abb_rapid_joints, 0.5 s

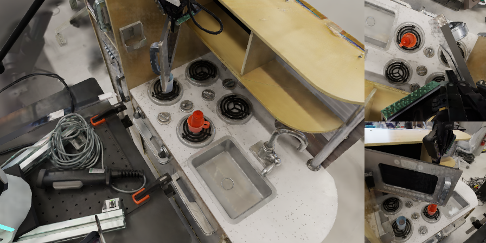R joints 13 8 1 -121 1 126 -11, 534 132 396, -7 1 -100, -41 91 4, 0. Camera 266 -373 883, 26 46 -85, 87 -50 0
MoveAbsJ [12.8,8.2,0.7,-120.9,0.9,126.4,-11.3], vmax, fine, tool0;
g_MoveTo 0.0;

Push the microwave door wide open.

MoveAbsJ [15.8,3.2,4.2,-127.8,-2.5,129.0,-19.1], vmax, fine, tool0;
g_MoveTo 0.2;
